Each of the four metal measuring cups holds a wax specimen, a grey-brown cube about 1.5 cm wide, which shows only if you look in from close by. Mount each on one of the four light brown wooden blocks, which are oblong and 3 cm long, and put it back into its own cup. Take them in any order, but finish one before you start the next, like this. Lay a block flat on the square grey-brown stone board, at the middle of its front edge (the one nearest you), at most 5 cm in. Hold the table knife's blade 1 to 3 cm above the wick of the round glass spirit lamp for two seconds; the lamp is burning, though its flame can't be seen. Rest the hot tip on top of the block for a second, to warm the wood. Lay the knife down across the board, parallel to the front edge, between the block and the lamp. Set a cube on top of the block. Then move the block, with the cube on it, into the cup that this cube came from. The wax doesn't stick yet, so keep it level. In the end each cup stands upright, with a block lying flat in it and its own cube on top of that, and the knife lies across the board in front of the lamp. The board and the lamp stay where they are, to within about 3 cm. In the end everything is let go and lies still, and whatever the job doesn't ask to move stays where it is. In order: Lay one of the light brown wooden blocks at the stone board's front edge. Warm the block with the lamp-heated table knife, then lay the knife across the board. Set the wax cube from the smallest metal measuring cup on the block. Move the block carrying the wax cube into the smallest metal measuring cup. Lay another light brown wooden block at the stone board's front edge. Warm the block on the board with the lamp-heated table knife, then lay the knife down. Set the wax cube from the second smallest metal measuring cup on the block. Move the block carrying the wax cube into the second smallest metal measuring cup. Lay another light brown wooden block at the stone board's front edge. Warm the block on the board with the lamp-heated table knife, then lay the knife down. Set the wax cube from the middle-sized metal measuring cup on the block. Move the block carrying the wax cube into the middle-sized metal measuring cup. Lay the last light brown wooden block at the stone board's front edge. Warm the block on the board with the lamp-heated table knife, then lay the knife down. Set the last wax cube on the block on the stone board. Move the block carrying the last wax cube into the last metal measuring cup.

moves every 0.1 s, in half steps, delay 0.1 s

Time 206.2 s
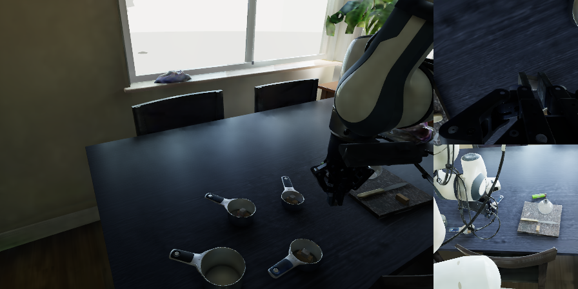C527 R568599372500600500401500489015e599444309

R593480520501488498490
R593480520500486500490
R594480521500486500490
R593480523500486500490
R591482521501488498490
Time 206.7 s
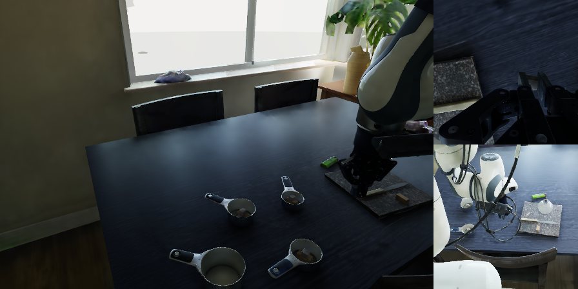C527 R587599381499600500402499482015e607443314

R589482522501488498490
R589482522501486498490
R589482524501486498490
R588484526500486500490
R587484530498488499490
